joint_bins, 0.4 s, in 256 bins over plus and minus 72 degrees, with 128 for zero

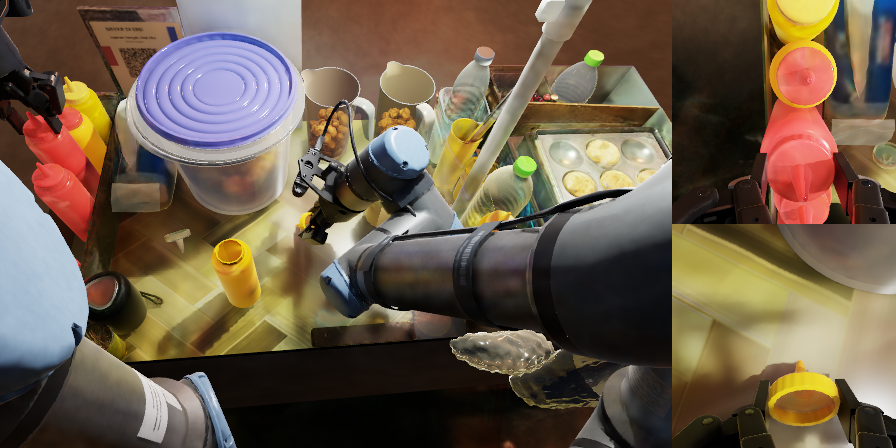R joints -46 -115 -124 -8 103 -29, 465 41 23, 12 42 -90, 96 -27 0, 45. L joints -58 -93 -102 -74 90 26, 494 455 232, 0 0 -100, 10 -99 0, 46. Camera 56 24 743, 50 -4 -87, 2 -100 6

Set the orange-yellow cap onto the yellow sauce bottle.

128 128 128 128 128 128 15 128 126 122 136 128 128 17
